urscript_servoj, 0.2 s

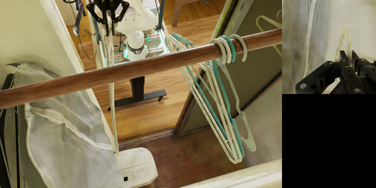R joints -7 -33 -11 -97 3 119 -8, 452 -173 873, 80 -13 -58, 17 99 1, 9. Camera 917 -191 1394, -41 10 -91, 24 97 0
servoj([-0.1209, -0.5777, -0.1930, -1.6954, 0.0444, 2.0705, -0.1447])
rq_move(227)

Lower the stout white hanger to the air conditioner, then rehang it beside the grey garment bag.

servoj([-0.0635, -0.3832, -0.2472, -1.3812, 0.1074, 1.9500, -0.1987])
rq_move(255)
